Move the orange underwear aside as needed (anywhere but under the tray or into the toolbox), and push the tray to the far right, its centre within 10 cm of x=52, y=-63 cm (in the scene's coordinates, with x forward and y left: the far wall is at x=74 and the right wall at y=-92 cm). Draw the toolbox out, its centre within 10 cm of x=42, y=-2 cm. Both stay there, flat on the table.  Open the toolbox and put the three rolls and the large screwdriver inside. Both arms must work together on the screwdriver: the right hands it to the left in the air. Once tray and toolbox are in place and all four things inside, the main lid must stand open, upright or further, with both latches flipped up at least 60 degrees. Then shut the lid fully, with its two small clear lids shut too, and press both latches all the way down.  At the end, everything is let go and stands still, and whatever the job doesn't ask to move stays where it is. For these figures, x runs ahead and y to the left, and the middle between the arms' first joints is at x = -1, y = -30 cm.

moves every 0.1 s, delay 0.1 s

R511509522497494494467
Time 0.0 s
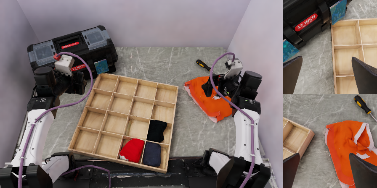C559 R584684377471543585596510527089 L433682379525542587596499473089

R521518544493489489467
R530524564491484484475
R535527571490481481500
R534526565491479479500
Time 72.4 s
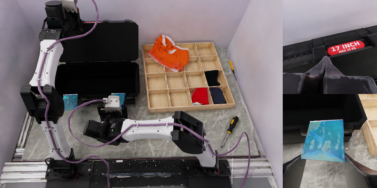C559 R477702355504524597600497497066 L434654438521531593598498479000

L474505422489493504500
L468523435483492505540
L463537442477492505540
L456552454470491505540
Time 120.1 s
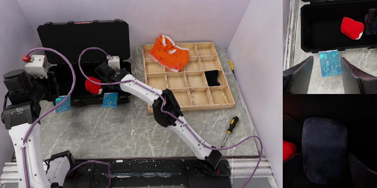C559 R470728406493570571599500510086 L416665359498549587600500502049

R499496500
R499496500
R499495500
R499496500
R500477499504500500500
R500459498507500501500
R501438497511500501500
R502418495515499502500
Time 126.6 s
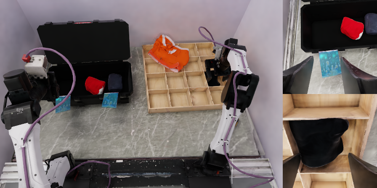C559 R608727412497597525600501508086 L416665359498549587600500502049

R502502505
R502499504502500499494
R501499504502500499494
R502498504502500499487
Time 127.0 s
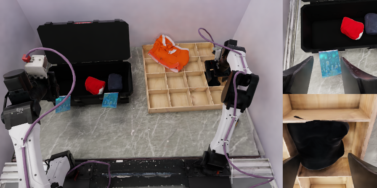C559 R608728412497597525600501508083 L416665359498549587600500502049

R501498503502500499487
R501499503501500499487
R501499502501500499492
R501499502501500499495
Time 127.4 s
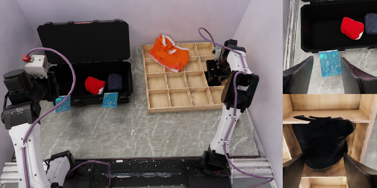C559 R608728412497596526600501509068 L416665359498549587600500502049

R501499502
R501500502
R501499502
R501499502
R501494501
R501488501
R501489501
R501489501
R501490501500500500521
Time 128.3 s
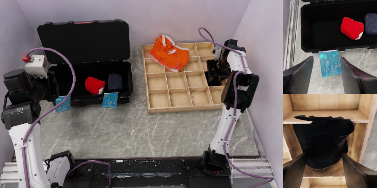C559 R608728412497596527600501509065 L416665359498549587600500502049

R501490501500500500521
R500490501500500500517
R499493499
R498495497
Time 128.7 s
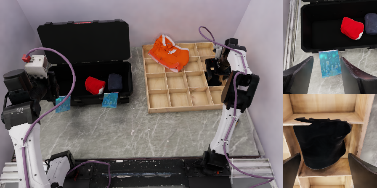C559 R609726414498596529600499508086 L416665359498549587600500502049

R498498495
R498500495
R498501496
R499501498
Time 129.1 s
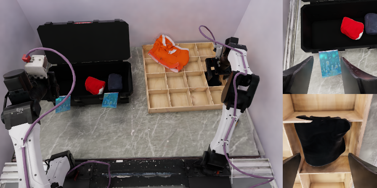C559 R608725413498596527600500508086 L416665359498549587600500502049

hold
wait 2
R500505504
R501508507
R501513508
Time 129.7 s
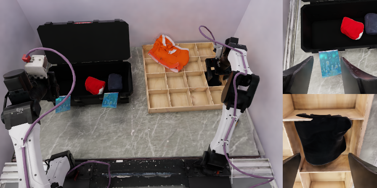C559 R608725413498596527600500508086 L416665359498549587600500502049

R501519508
R500527505
R500532504
R499531502
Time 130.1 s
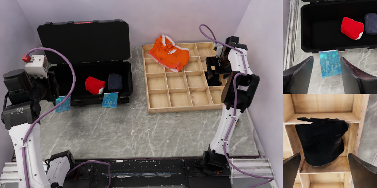C559 R609724415499596529600499508086 L416665359498549587600500502049

R499530500497500501500
R499527499497500501494
R499526499497500501494
R498525497496500501487
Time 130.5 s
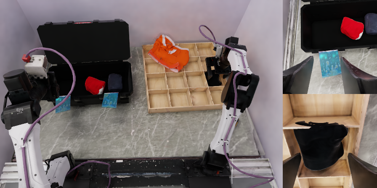C559 R609725415499595531600498508083 L416665359498549587600500502049

R498525497496500501487
R498522497496500501487
R499517498497500500487
R499515497497500500487
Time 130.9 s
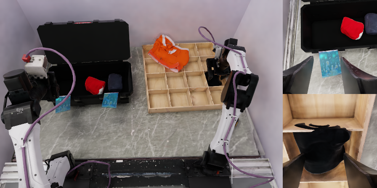C559 R609728415498595530600500509068 L416665359498549587600500502049

R500513497497500500487
R501513497497501500487
R501512497497501500487
R500512497497500500487
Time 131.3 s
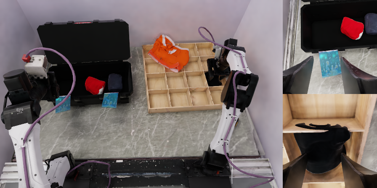C559 R609728415498595530600500509060 L416665359498549587600500502049

R500512498497500500487
R500513497497500500487
R500513497497500500487
R500514497497500500487
